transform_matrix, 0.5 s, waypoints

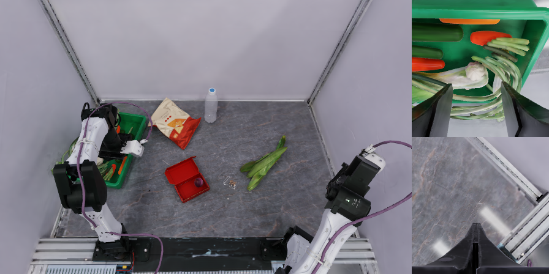R 146 -427 264, 55 -54 -64, -70 -72 0, 0. L 329 372 143, 0 -1 -100, -99 13 0, 51. Camera -160 16 981, 56 -2 -83, 0 -100 2
right matrix: 0.461 -0.697 0.550 0.146 -0.444 -0.717 -0.537 -0.427 0.768 0.003 -0.640 0.264; gripper: 0.000
left matrix: -0.127 -0.992 0.003 0.329 -0.992 0.127 -0.012 0.372 0.011 -0.005 -1.000 0.143; gripper: 0.051

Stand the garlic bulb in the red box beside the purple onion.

right matrix: 0.462 -0.696 0.549 0.146 -0.443 -0.718 -0.537 -0.427 0.768 0.005 -0.640 0.264
left matrix: -0.177 -0.982 -0.060 0.345 -0.984 0.175 0.033 0.430 -0.022 0.065 -0.998 0.130; gripper: 0.050
